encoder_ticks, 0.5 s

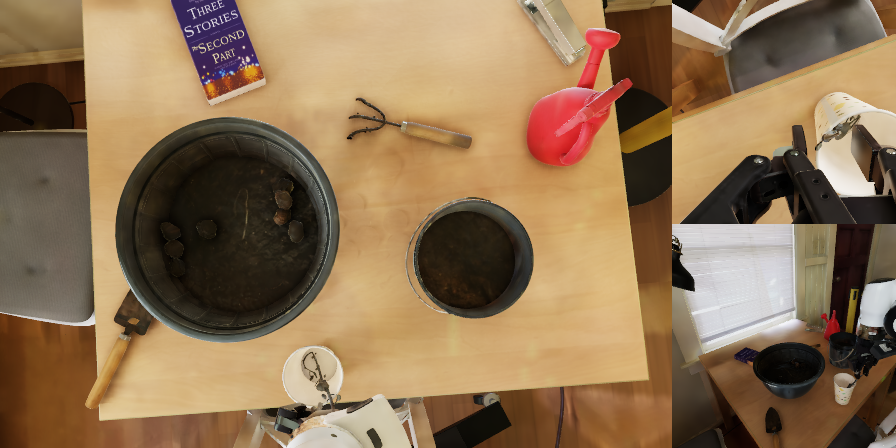R joints -24 -11 19 -157 6 147 34, 390 -36 155, -1 1 -100, 68 73 0, 38. Camera 549 -159 947, 9 0 -100, -46 -89 -4
1776,1922,2269,263,2115,3717,2434,38

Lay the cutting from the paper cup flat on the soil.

1773,1926,2275,253,2111,3737,2434,0
